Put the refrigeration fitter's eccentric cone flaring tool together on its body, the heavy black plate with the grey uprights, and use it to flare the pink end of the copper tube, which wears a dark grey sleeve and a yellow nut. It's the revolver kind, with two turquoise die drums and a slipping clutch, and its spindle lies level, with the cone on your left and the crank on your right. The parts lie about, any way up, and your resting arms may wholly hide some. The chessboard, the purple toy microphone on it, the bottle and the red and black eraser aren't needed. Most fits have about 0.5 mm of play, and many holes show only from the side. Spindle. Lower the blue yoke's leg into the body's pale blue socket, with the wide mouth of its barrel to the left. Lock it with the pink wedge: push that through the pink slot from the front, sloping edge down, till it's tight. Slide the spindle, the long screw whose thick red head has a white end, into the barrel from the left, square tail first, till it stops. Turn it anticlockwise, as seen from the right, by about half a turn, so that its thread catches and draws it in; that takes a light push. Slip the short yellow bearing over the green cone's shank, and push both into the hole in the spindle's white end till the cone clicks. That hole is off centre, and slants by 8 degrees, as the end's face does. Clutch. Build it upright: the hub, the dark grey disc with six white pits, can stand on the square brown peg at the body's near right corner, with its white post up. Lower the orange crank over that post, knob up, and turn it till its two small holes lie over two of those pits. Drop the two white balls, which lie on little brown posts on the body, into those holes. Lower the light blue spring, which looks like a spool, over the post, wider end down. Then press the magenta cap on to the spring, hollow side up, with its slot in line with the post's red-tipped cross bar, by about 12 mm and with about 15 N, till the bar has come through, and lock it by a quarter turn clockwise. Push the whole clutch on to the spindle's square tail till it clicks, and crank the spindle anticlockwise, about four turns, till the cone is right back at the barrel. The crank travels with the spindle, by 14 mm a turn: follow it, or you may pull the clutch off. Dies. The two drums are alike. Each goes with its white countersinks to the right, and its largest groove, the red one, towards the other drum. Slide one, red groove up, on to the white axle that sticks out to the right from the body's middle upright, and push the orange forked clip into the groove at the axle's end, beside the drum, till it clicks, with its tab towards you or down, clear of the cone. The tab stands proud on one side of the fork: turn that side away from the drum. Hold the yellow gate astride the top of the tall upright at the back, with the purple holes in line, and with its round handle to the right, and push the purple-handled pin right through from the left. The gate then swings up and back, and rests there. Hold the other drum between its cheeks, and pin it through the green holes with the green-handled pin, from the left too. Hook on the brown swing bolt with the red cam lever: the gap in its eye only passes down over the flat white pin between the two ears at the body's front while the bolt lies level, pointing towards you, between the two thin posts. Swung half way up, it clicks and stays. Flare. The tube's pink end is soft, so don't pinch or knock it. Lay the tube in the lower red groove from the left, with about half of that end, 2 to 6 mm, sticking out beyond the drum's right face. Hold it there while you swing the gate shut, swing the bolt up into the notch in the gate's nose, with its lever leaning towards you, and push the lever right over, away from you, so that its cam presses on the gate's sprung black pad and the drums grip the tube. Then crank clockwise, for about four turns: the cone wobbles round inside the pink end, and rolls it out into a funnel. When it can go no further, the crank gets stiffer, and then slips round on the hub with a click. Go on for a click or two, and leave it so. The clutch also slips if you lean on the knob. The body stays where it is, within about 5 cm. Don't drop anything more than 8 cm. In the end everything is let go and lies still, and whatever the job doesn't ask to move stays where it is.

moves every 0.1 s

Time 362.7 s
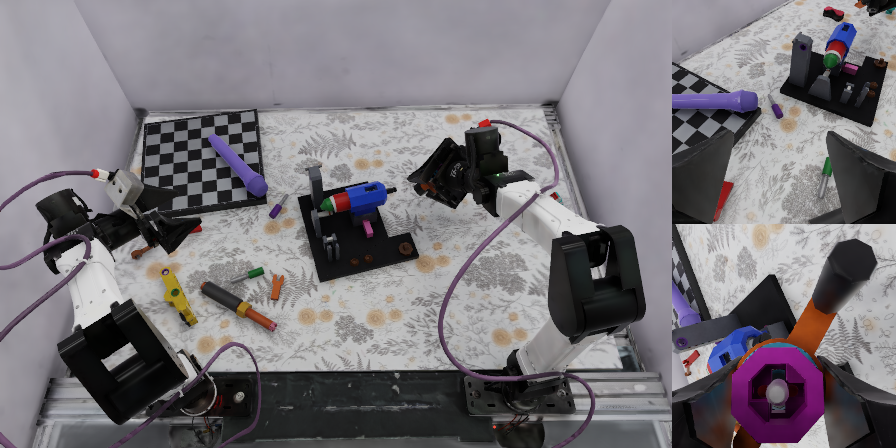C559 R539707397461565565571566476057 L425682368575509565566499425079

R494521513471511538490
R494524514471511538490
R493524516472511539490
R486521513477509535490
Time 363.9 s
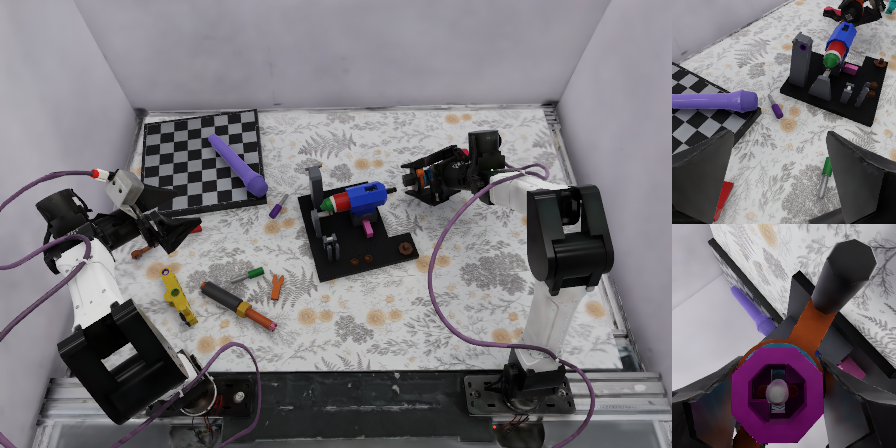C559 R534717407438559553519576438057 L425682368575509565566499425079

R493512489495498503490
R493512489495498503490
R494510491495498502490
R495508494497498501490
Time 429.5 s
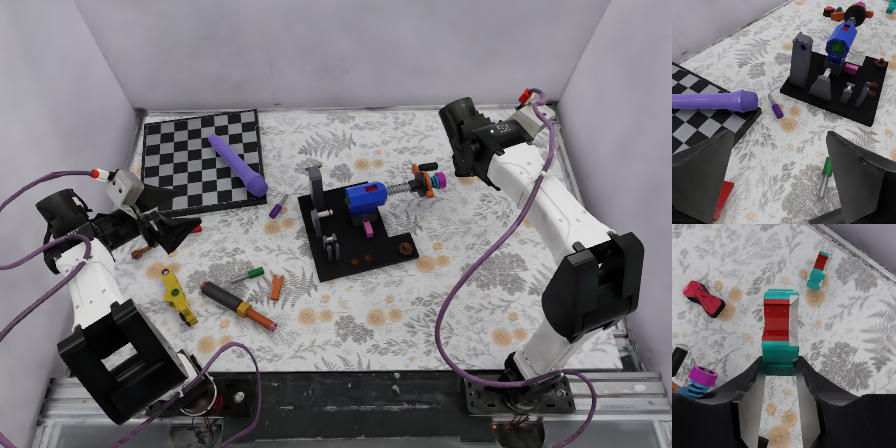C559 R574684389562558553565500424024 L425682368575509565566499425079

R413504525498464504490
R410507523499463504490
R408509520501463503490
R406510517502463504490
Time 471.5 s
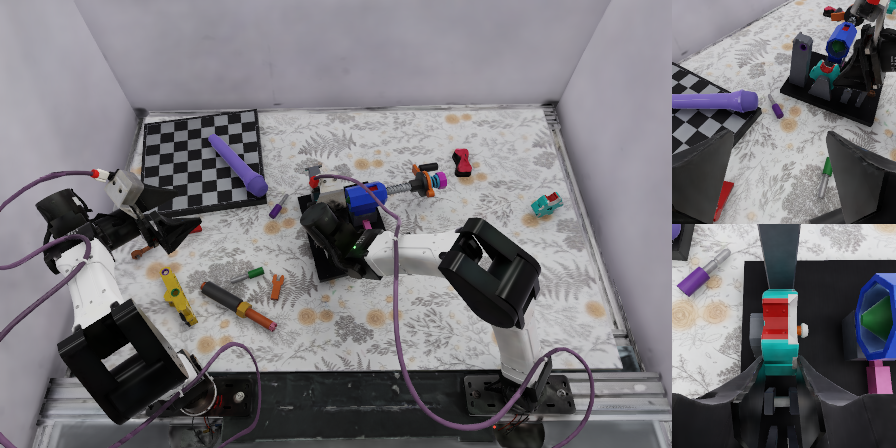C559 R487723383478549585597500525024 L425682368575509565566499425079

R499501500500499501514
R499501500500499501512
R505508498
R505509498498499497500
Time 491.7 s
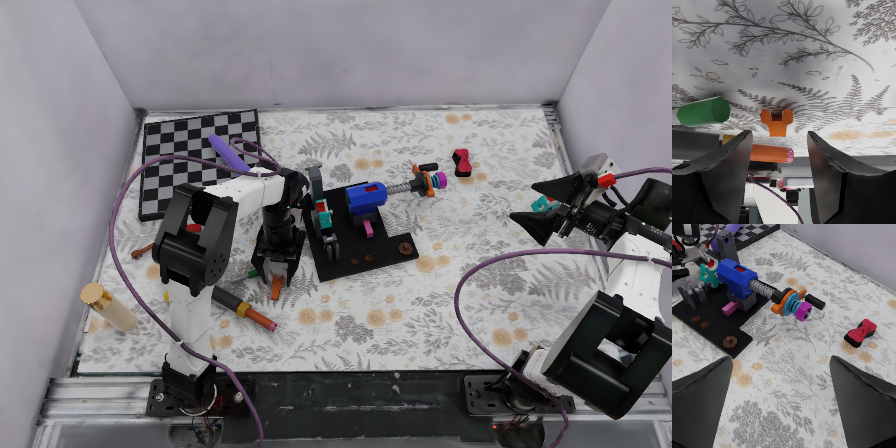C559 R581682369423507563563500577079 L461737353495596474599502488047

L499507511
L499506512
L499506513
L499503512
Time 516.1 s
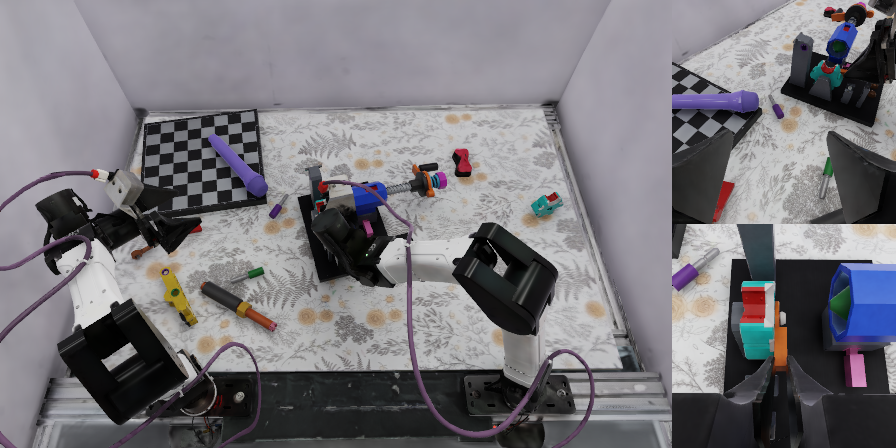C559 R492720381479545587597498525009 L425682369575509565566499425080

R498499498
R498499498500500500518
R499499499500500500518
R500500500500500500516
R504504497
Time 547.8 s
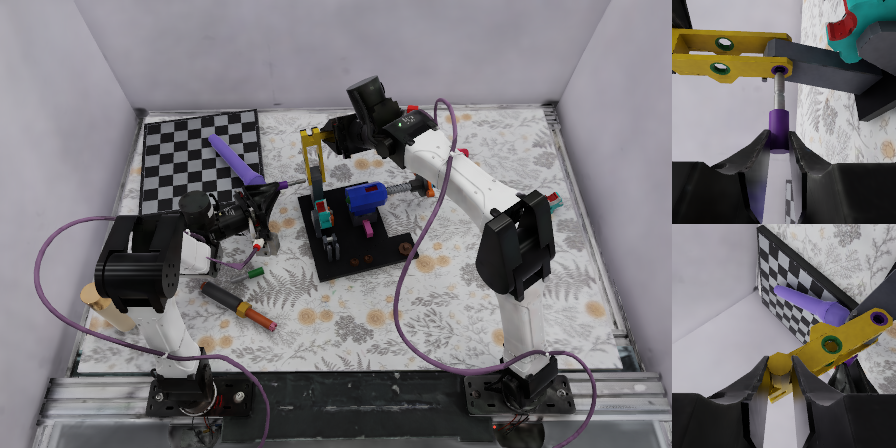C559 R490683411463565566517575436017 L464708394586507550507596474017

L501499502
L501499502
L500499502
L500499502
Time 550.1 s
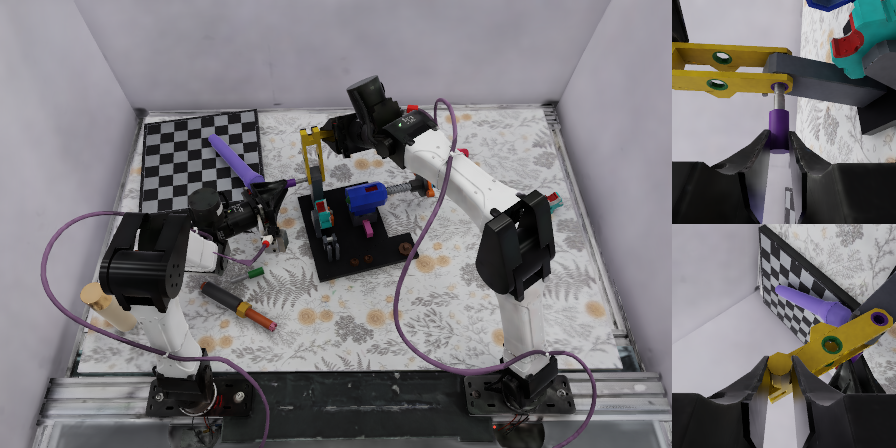C559 R490683412462565566517575436017 L468708396586507550507596473017

L515500502501502500490
L512499501
L512499500
L512499501
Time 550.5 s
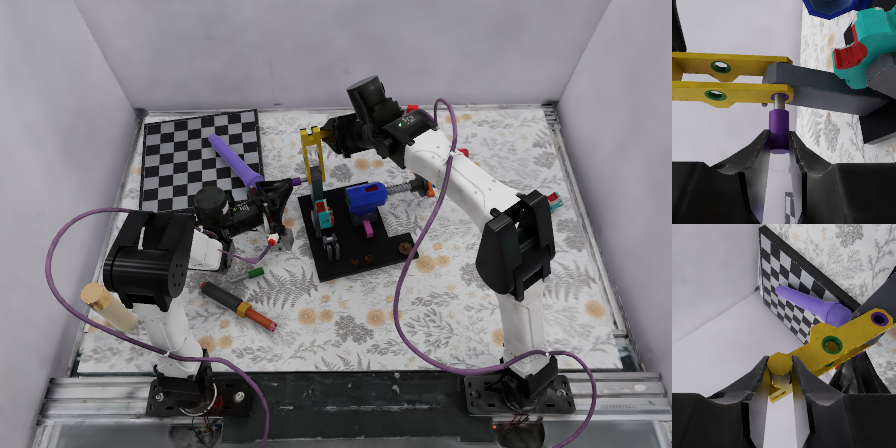C559 R490683412463565566516575436017 L471708397587508549507596473017

L515499501
L517499501
L518499501
L521498499501505500490
L516498495501506499490
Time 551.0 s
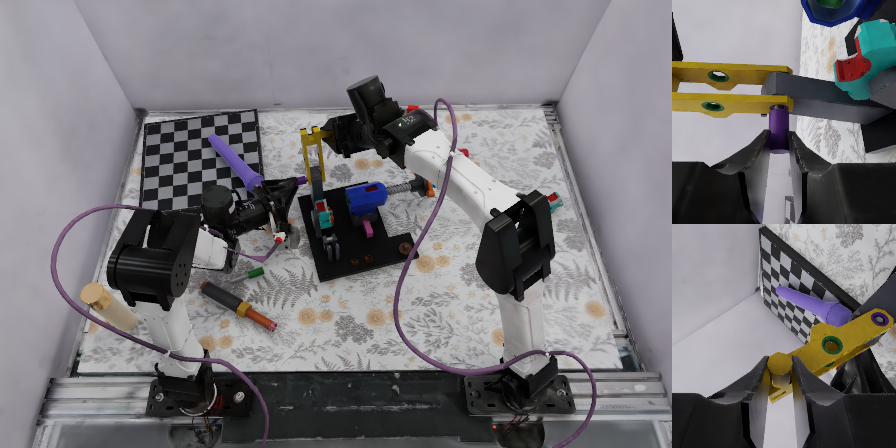C559 R490683412463565566516575436017 L473708398586508550507596473017

L510498497501505500490
L505499499501503500490
L505499499501503500490
L505499498501503500490
L505499498501503500490
L505499498501503500490
L505499498501503500490
L505499498501503500490
L504499498501503500490
L504499498
L503499498
L503499498
L503499498
L503499498
L502499498
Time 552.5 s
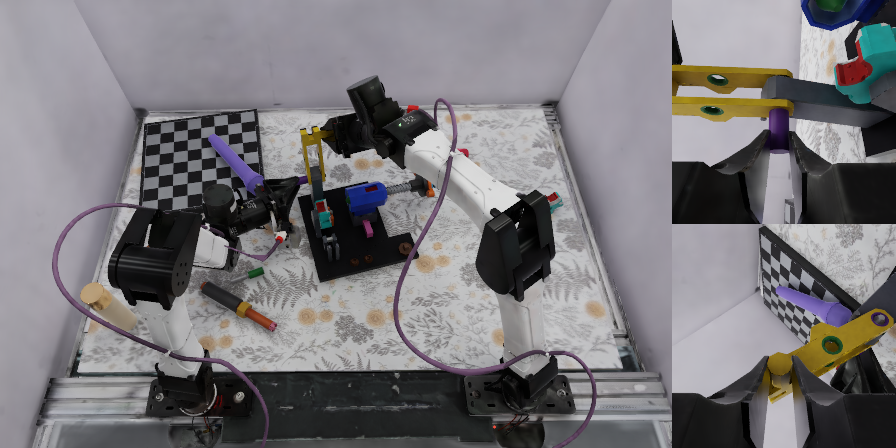C559 R490683412463565566516575436017 L474708398587508549507596473017

L502499498
L502499498
L502499498
L502499498
L502499498
L502499498
L502499498
R501501503497501499490 L502499498
R502502506495501498490 L502499498
R501503509492501498490 L502499498
R501504511489501497490 L502499498
R500505509490501498490 L502499498
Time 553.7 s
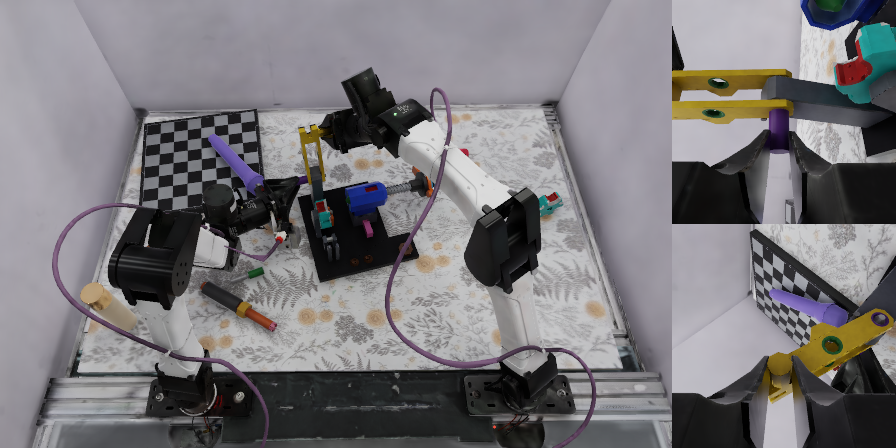C559 R489683414465571562519570431017 L474708398587508549507596473017

R500505506491500499490 L502499498
R501503503495500500490 L502499499
R502502502497501500490 L502499499
R501502501 L502499499
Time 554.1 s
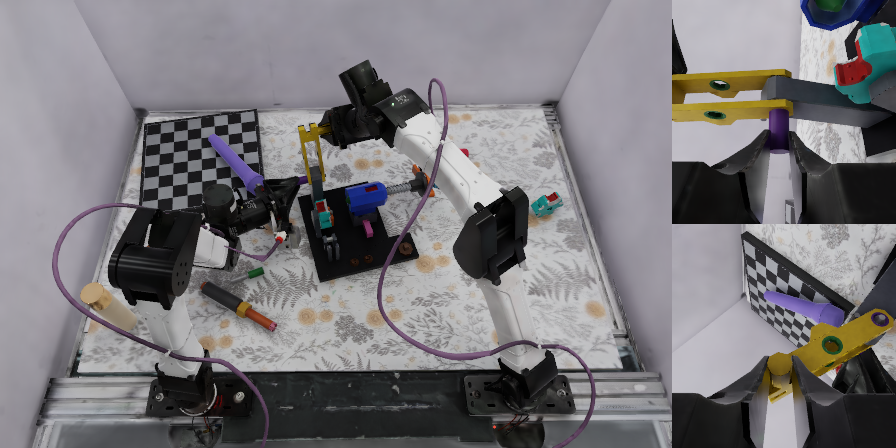C559 R489684415466574558519566428017 L474708398587508549507596473017

R501502501 L501499499
R502502502498501501522
R502502501499501501522
R501501501499500501519
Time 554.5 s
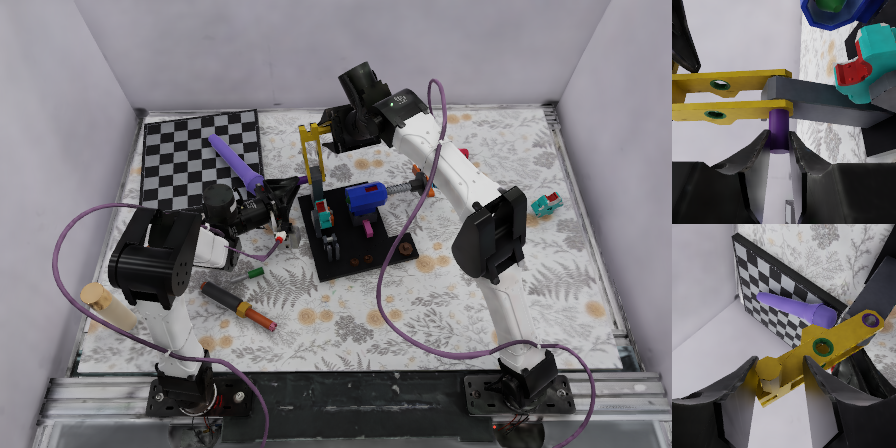C559 R489686414466576556520564426036 L474708398587508549507596473017

R500494504
R500491505503501502500
R500491505503501502500
R500491505503501502500
R503484499503501502500
R506477492503501502500
R509468484503501502500
R512460476502500502500
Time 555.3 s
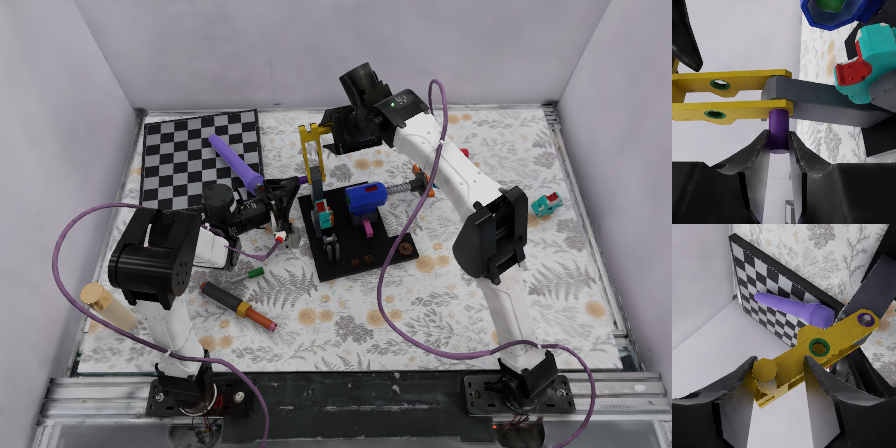C559 R490685413466576555520563425037 L474708398587508549506596473017

R511461478503500502500
R508468482
R506481487
R504493490
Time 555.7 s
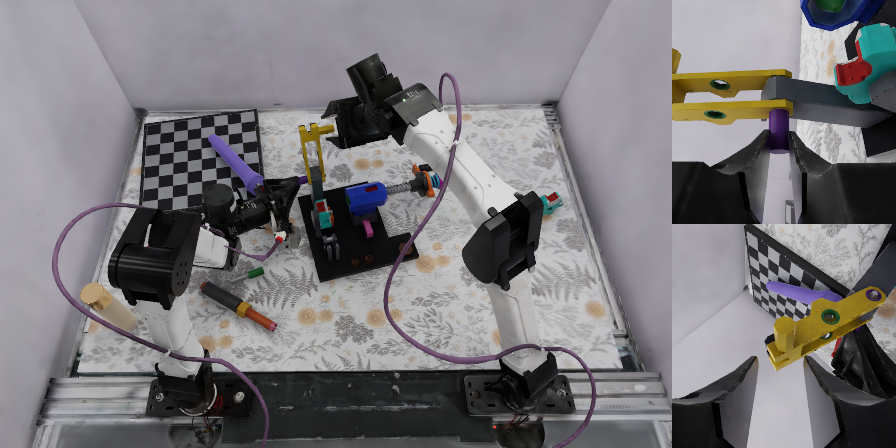C559 R491677410464573558519566427037 L474708398587508549506596473017

R503497490
R503496491
R502493492
R501489493
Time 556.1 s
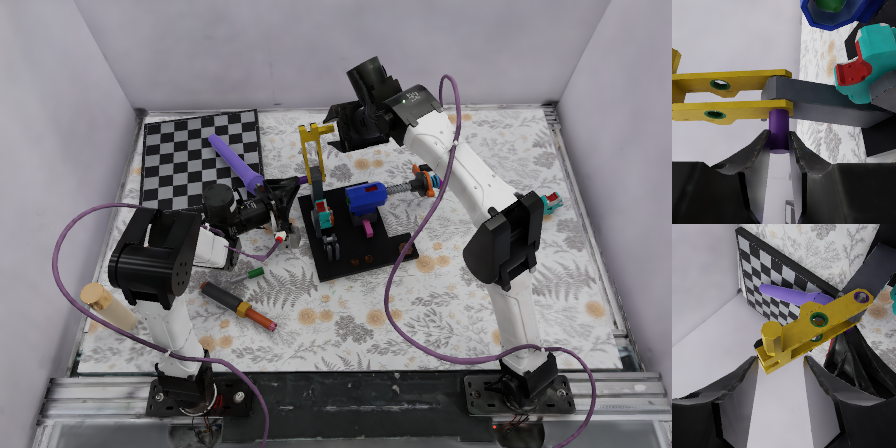C559 R492679409466575556519564426037 L474708398587508549506596473017

R501489495
R501493498
hold
R499505502
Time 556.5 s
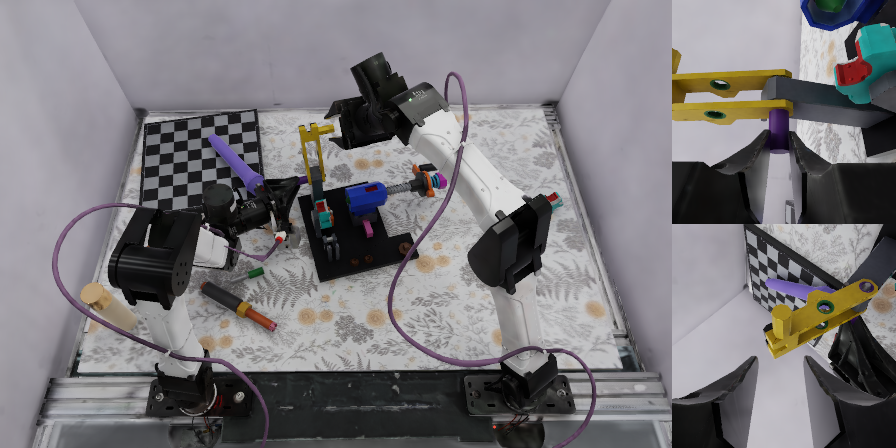C559 R493675407465574558518566427037 L474708398587508549506596473017

R499506502
R499506503
R499506503
R499506503
R499506502
R499506502
R499506502
R499505503
R499505503 L501500499500500500522
R499504502 L501500499500500500522
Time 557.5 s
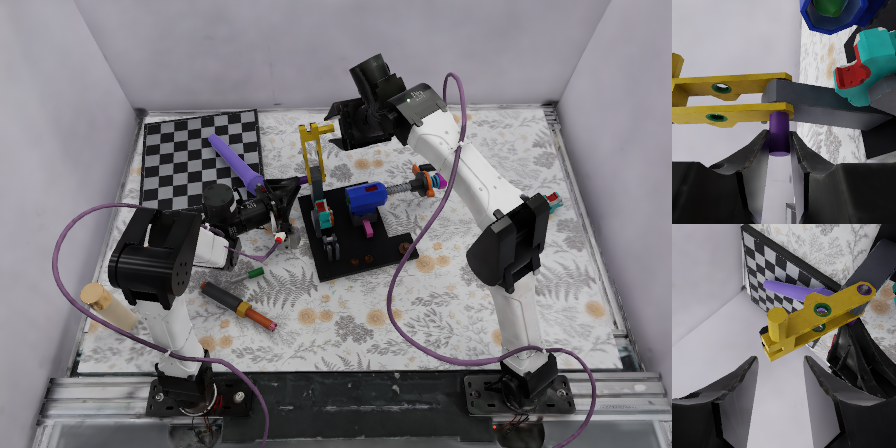C559 R493676408465574557519565427037 L475708397588507547506596473018

L500500500500499500519
R500496500 L484507513497489501500
R501495500 L476510520496484501500
R500495500 L476510521496483501500
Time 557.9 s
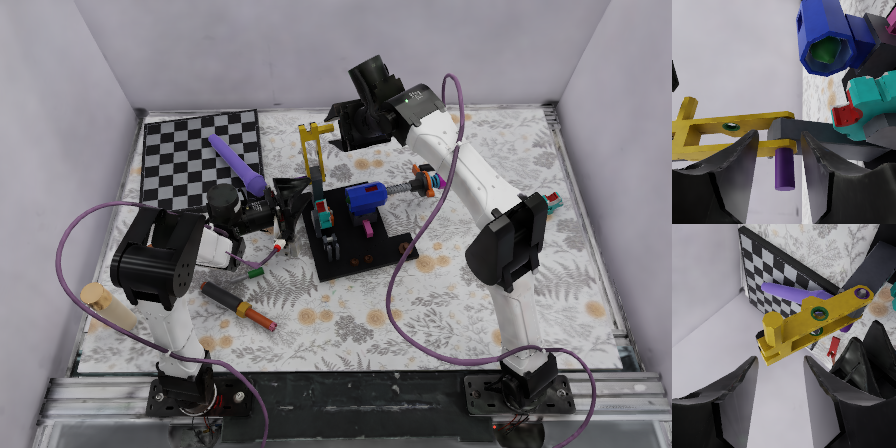C559 R493677408466575557519565426037 L480705392593504535504597476037

R500495500 L479510519496484501500
R500495500 L476509512496486502500
R500495500 L473508506496488502500
R500495500 L472508501496490502500
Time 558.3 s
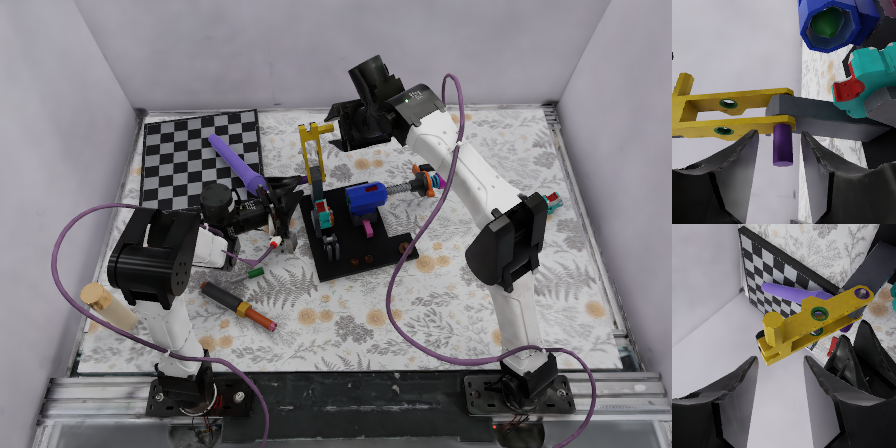C559 R493677408466575557519565426037 L475707395591506541505596474037

R500495500 L475504497497492501500
R500495500 L481500496499494501500
R500495500 L486499495500496501500
R500496500 L487499494500496501500
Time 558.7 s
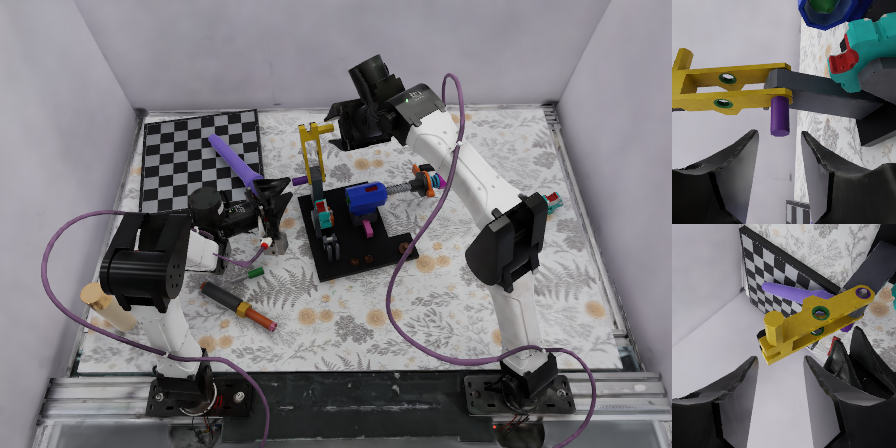C559 R493677408466575557519565426037 L470707394589507544506596473037

R500497500 L488500494500496501500
R500497499 L488500494500496501500
R500497499 L488500495500497501500
R500497499 L490500496500497501500
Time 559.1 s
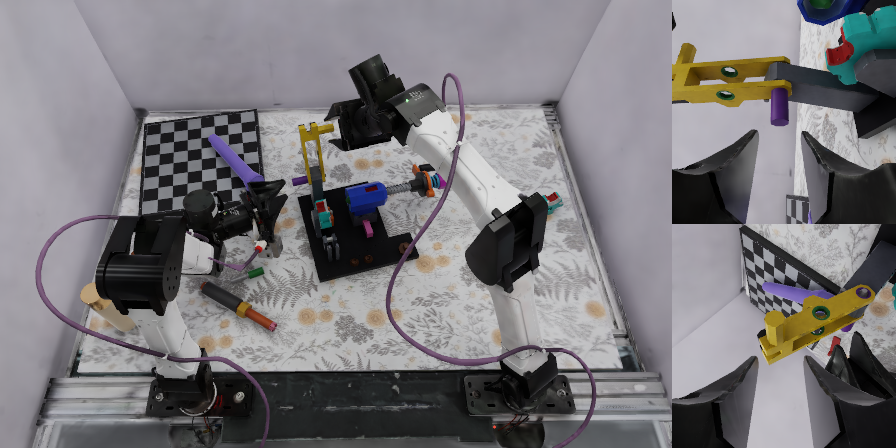C559 R493677408466575557519565426037 L467707392589506545506596474037

R500497500 L493499497500497501500
R500497500 L496500498499497501500
R500497500 L497501498499496501500
L497502499499496501500
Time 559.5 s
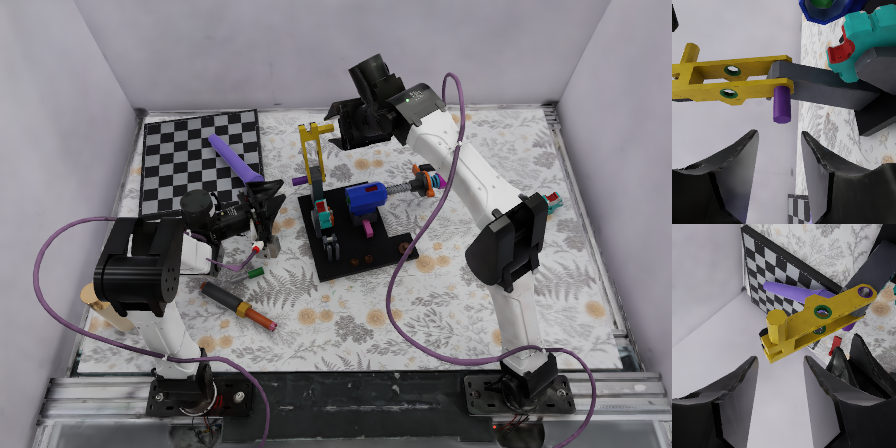C559 R493676408465574557519565427037 L467706392590506544506596474037

L497502499499496501500
L497501500499496501500
L497501502499496501500
L497501503500497501500
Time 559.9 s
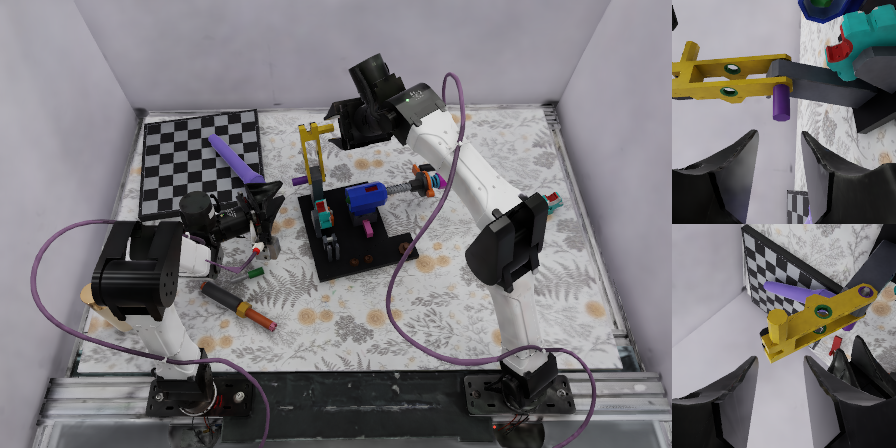C559 R493676408465574557519565427037 L466706391589507546506596474037

L498502503
L499502501
hold
hold
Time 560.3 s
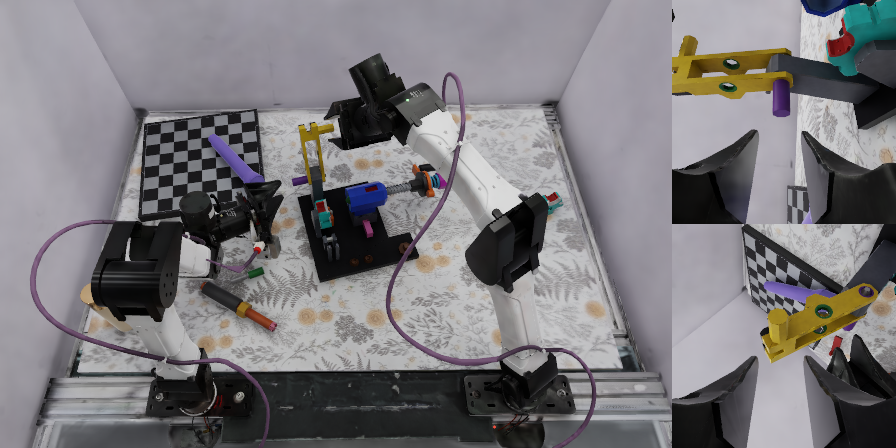C559 R493676408465574557519565427037 L465706392588508548506596474037

hold
hold
R513500499498501497500 L500502498494499498500
R525499499497502495500 L499503497489498496500
R545501496495502491505 L498504494479495492500
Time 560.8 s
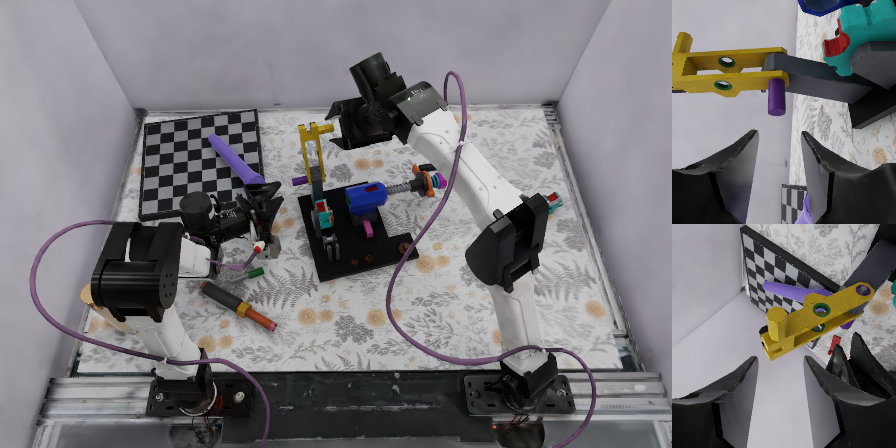C559 R494676408466575557519564426038 L465707391587509548507595469037

R563504494493503487505 L497503492471492489500
R578507492492503483507 L496504491464490487500
R582512488490503481500 L495507491460488485500
R581522484488501479505 L494512489456487484505
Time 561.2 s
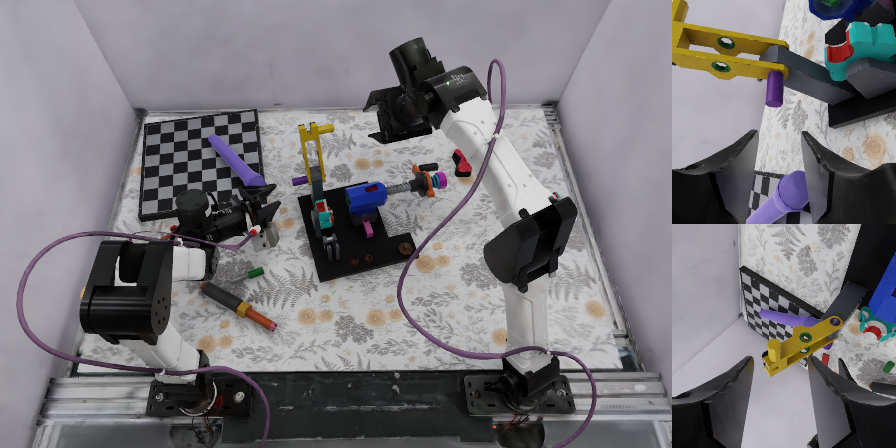C559 R512672409476579556520561423044 L463706389584513552518585450037

R579532482486501478500 L494515489455486483505
R578539481485500478505 L494515489454485483506
R578539481485500479500 L493512491455484482500
R578537482486500479506 L493509492457483482500
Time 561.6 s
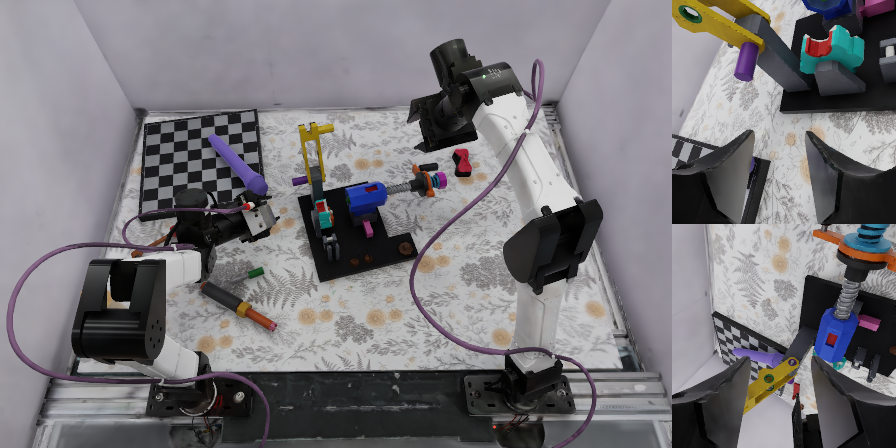C559 R538679405494588548526547416050 L461712385579525556539550423044

R577535483487500480500 L493504494459482482500
R576537483487500480506 L494501494460481482500
R575539483486500480500 L494500494461481482500
R574541483486500480500 L494499494461480482505
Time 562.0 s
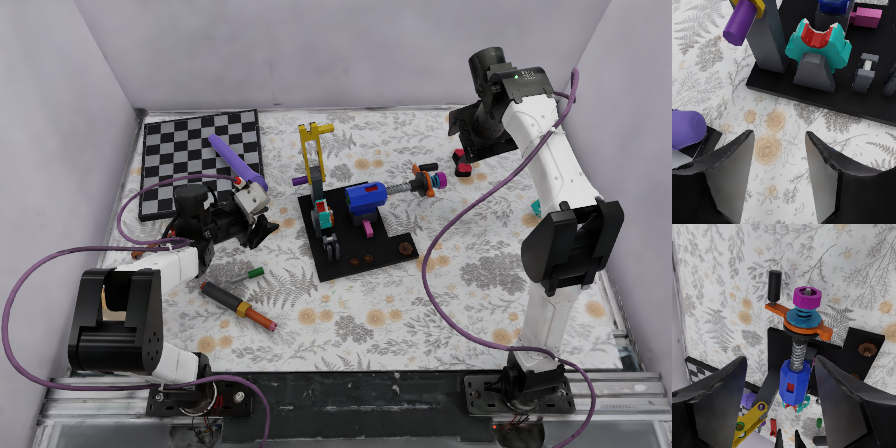C559 R560687403510591539529535411055 L460715381574536557557512419045

R573541484487500481500 L493499494462479482505
R573543484488500481500 L492499494462477483505
R572541487489500482500 L492498494463476483500
R571541489490500482500 L492497495464476483500
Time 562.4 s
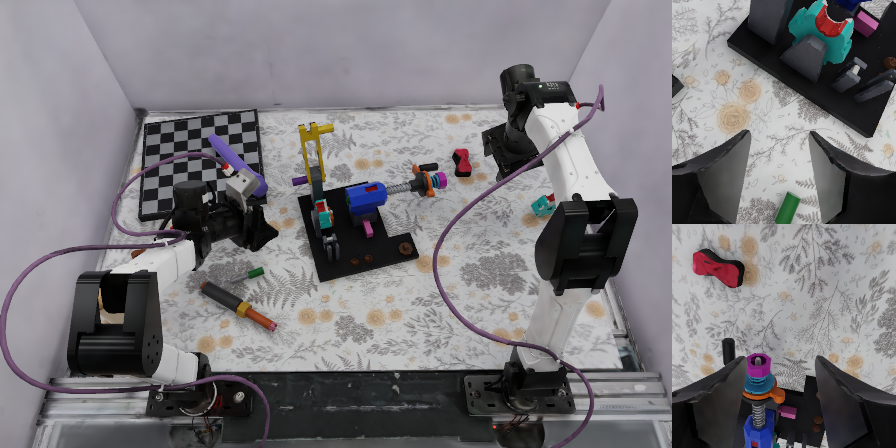C559 R581698399525592529529521407055 L458718378568548556572474435050

R570542491490500482500 L492496495465475483500
R568545490490500482500 L492496495466474484500
R567547490490500483500 L493497495466473485500
R556545491490499485500 L493497495466472485505
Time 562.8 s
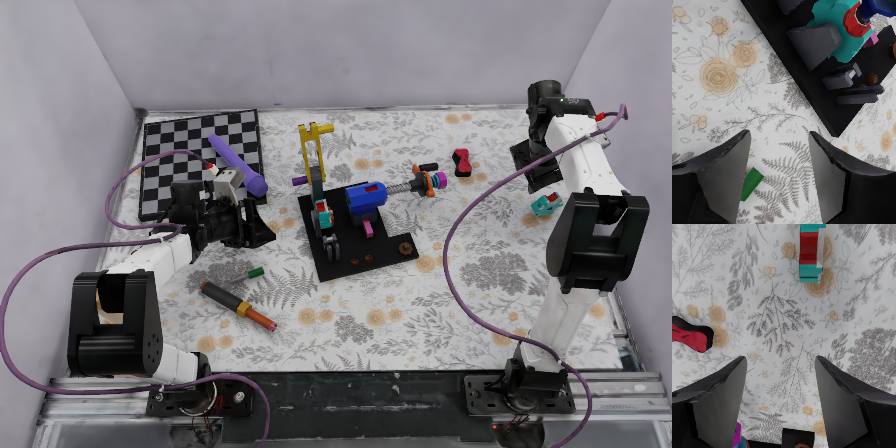C559 R598706397537590523529513405055 L456719374562557554578450462050

R547542493490499487500 L493497495467471485505
R529534495491498491500 L492498496467470486505
R517530494491498494500 L492499495467470486500
R509527492491498497500 L492499496468469487500
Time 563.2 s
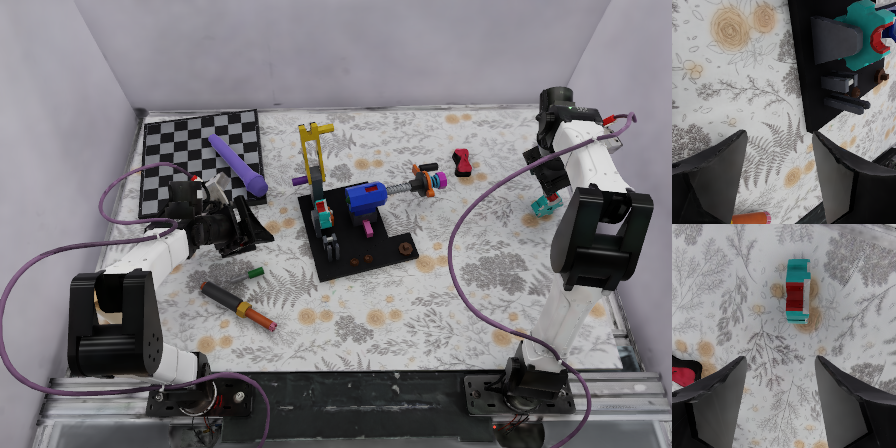C559 R608710398545586523530509405055 L454721370555568549575434507056

R507525490491499497500 L492500496468468488500
R506525489491499498500 L492502495468467488500
R506525488491499498500 L492503496468467489500
R505523489492499499500 L491503496468466490500
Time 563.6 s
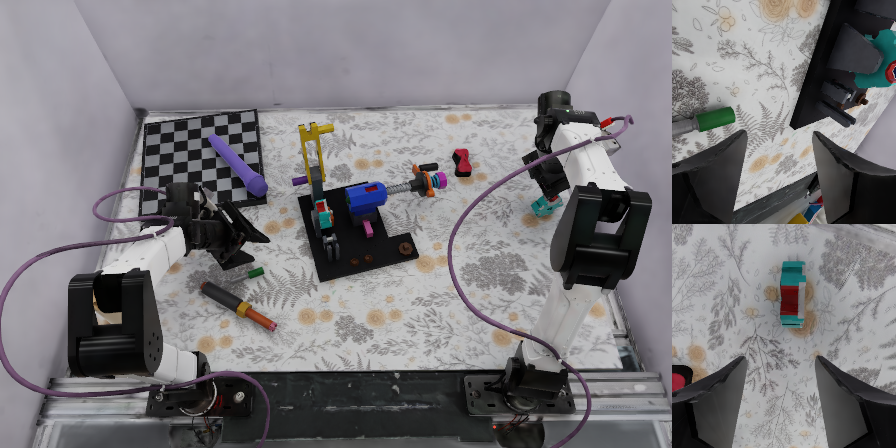C559 R608714397546587519531505405055 L452723366548577542561436547056

R504515493494500499500 L491503496468465491500
R503505498 L492503495469464492500
R501498500 L491504495469463493500
R500496501 L491505494469463494500
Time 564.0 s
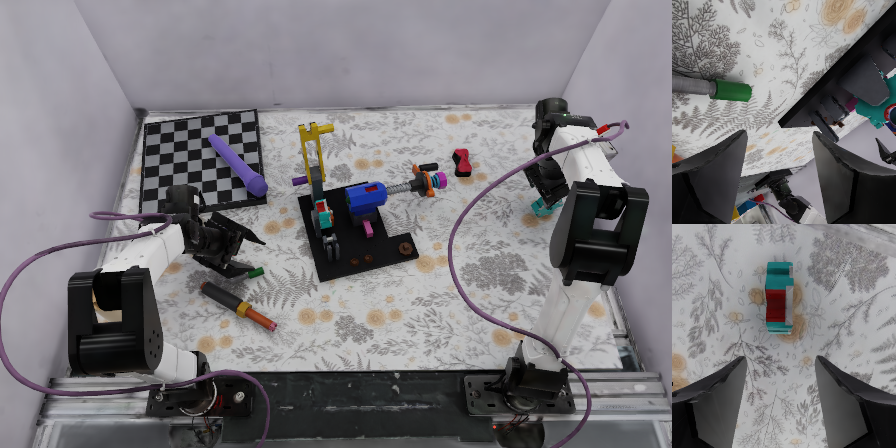C559 R609717395547587516531500405055 L450725363541585532537452579056

R499496501 L491504495470462495500
R499496501 L491504494470461497500
R499496501 L491505493471461498500
R499496501 L491505493471461499500
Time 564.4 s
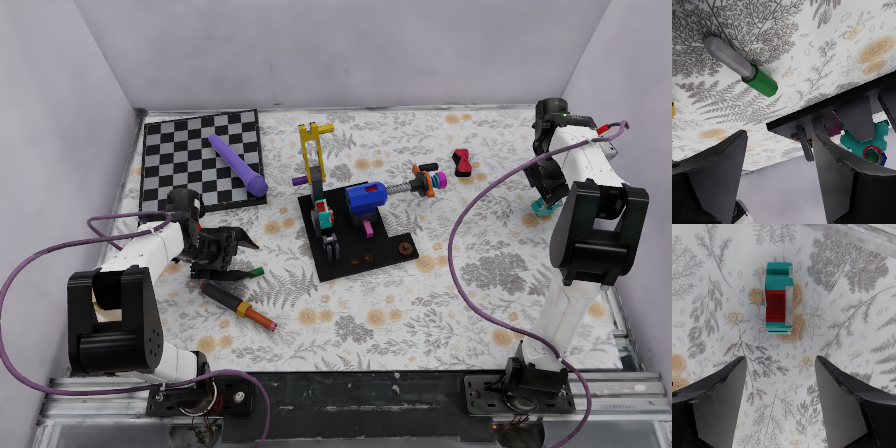C559 R609717395547587516531500405055 L448726360535591523510472596056

R499496501 L491505493472462500500
R499496501 L492504495476467501500
R499496501 L494503496480472501500
R499496501 L496502498486481501500
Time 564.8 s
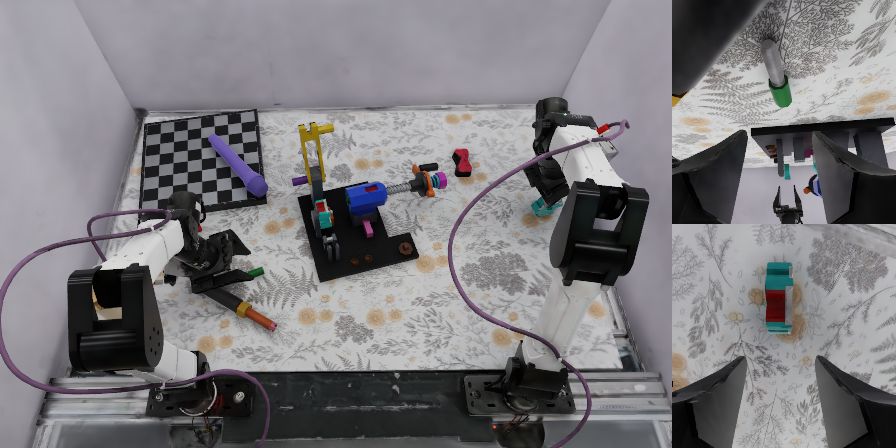C559 R609717395547587516531500405055 L445728357529595512477495597056

R499497501 L498500500491488501500
R499498501 L499499503495493501500
L500498504496496500500
L501498504497497500500
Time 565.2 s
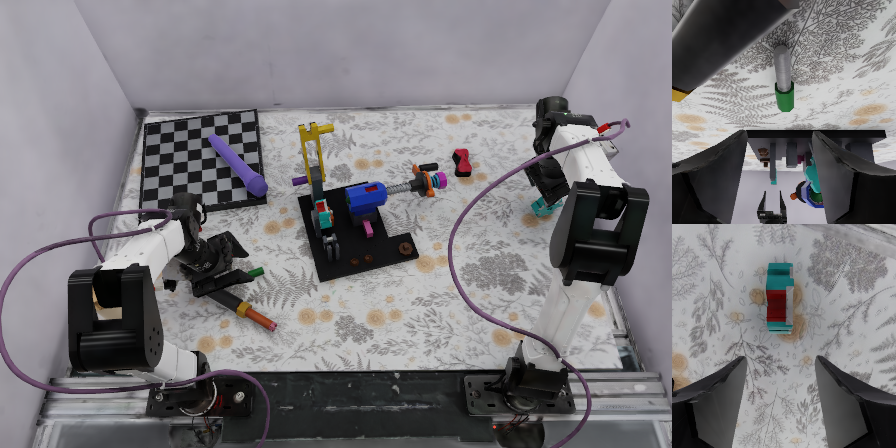C559 R609717395547587516531501405055 L445728356527596509470499595056

L501497504497498500500
L501498503
hold
hold
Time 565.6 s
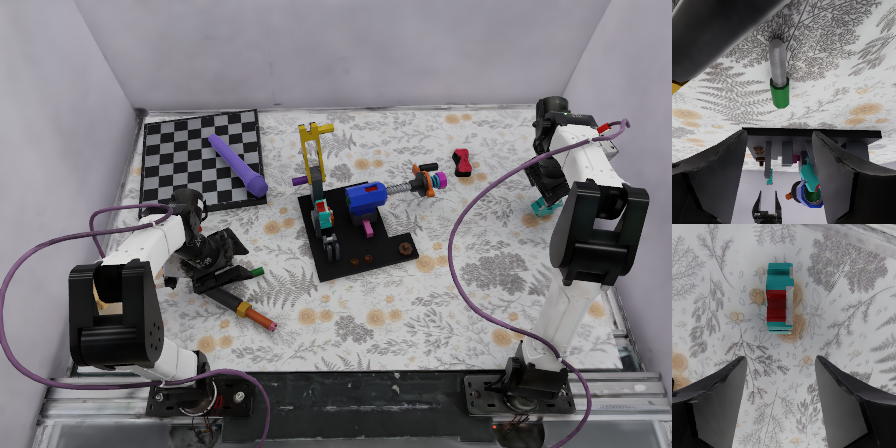C559 R609717395547587516531501405055 L445728357527596508469501595056

hold
hold
hold
hold
hold
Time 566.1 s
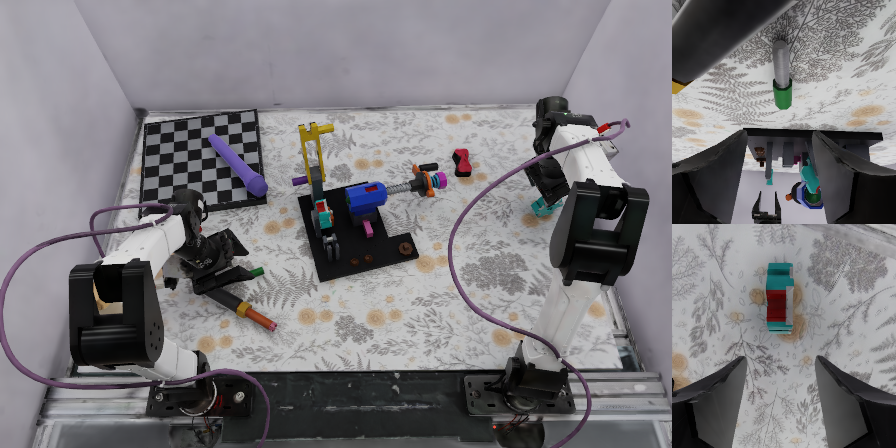C559 R609717395547587516531501405055 L445728357527596507469502595056

R504507502501500500495 L503509502501500499487
R508514503500501500495 L505517503501499498487
R508515504500500500495 L505518503502499498491
R510521503 L506521501501498498500
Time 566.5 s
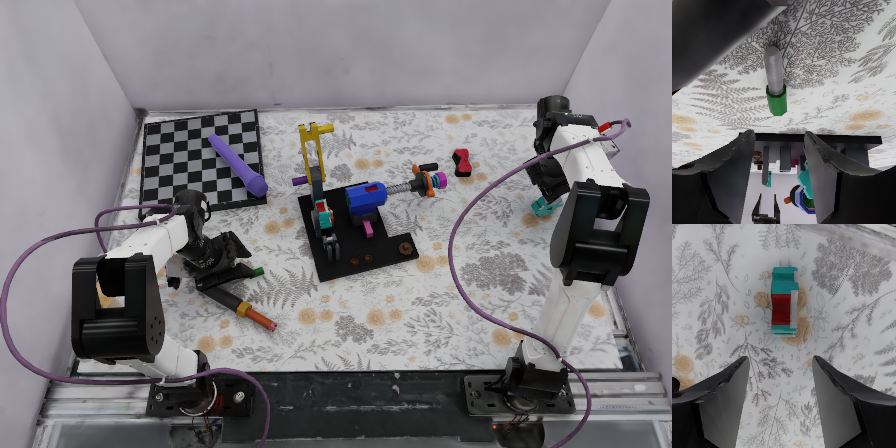C559 R610716396547586517530502405051 L446730358527596508469501595043

R511525502 L506520499501498497500
R510529501497500500500 L507519499501498497500
R509532498495500501500 L506518498501498497500
R508532496495499501500 L506515498501498497500
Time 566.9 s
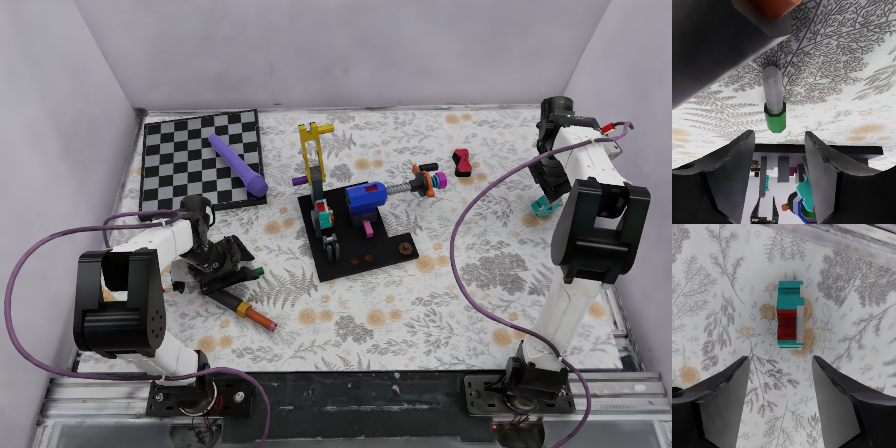C559 R612718398548586519529505404051 L446735359527596509467501594043

R507530496495499500500 L506513499501498497500
R507528496495499500500 L507513498500499496500
R507528497495499500500 L507514497500499496500
R506527496495499500500 L506512496500499496500
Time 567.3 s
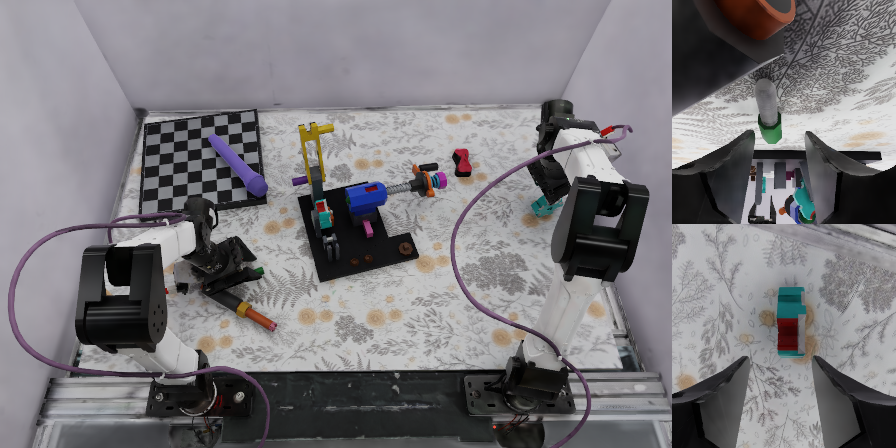C559 R614721399548586518528505404051 L447738360527596510466500594043

R506524495495499501500 L506509495500499496500
R505521494495499501500 L505505495500499496500
R504520493494499501500 L505504494500500497500
R503520493494498501500 L505505493499500497500
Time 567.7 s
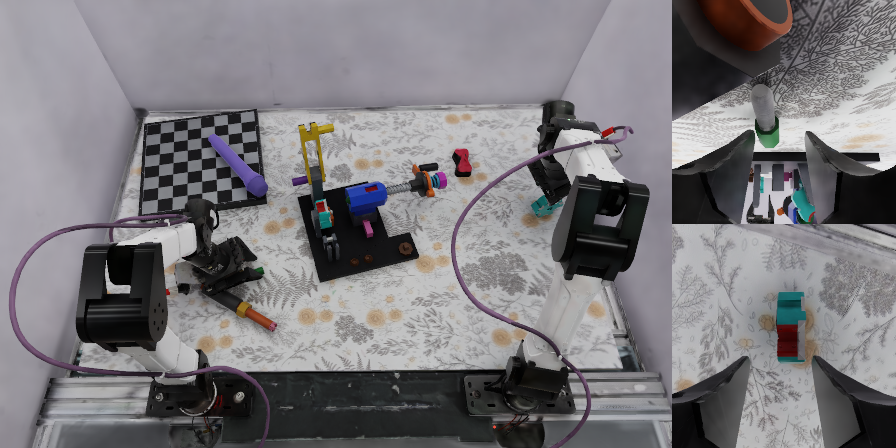C559 R615722399548586518528504404051 L447739361528595511465499594043

R502520494494498501500 L505505492499500497500
R502518494495498501500 L504504493499500497500
R500512495497499500500 L503501497
R499506497 L502499500
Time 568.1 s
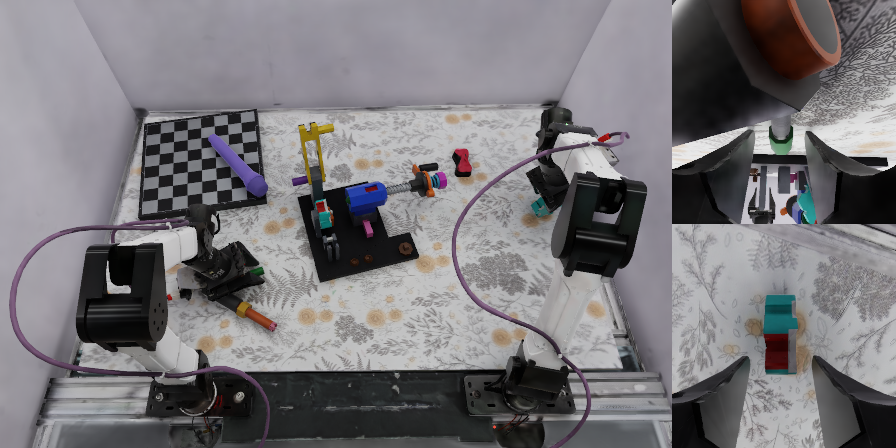C559 R615727397548587514529500404051 L448740358530595510465501594043

R499500500 L501498502
R499498502 L500499501
R499498501
R499498501
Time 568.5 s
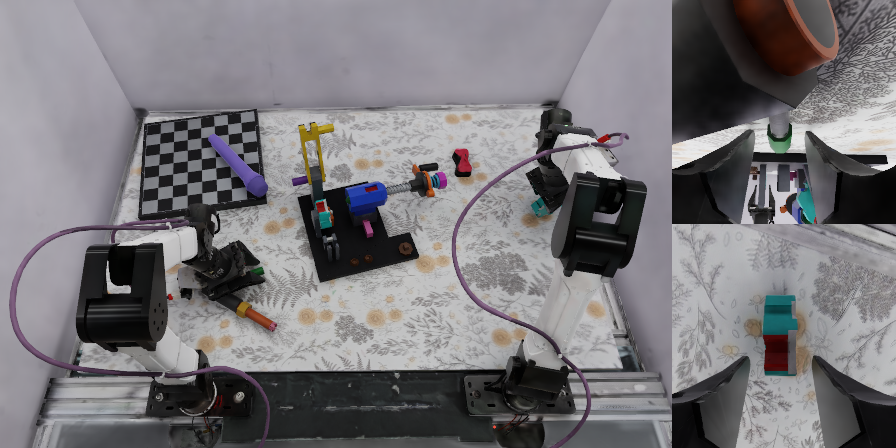C559 R615727397548587514529500404051 L449740359531595510465501594043

R499498501
R499498501
R499498500
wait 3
R500498500501500500460 L499500500500500500463
R500498500500500500460 L499500500500500500463
R500498500500500500471 L499500500500500500475
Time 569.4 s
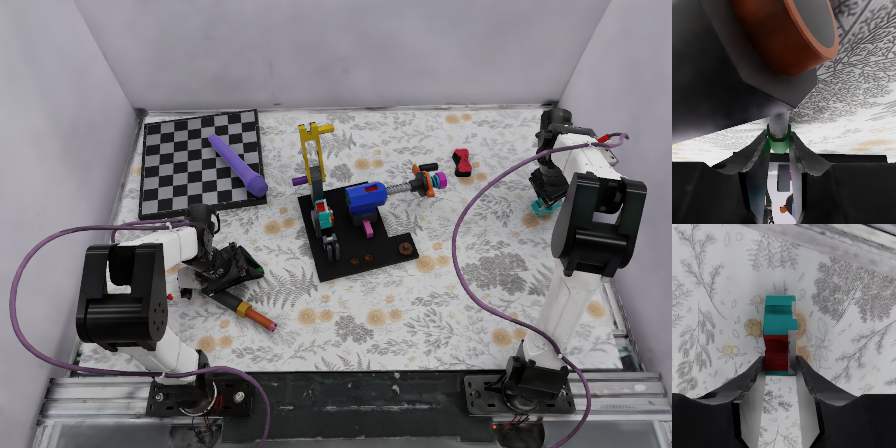C559 R615727397548587514529500404024 L449740359531595510465501594016

R500498500500500500488 L500500500500500500492
R500498500500500500487 L500500500500500500492
R500499500500500500487 L500500500500500500492
R500492500 L500493500
R500485500 L500486500
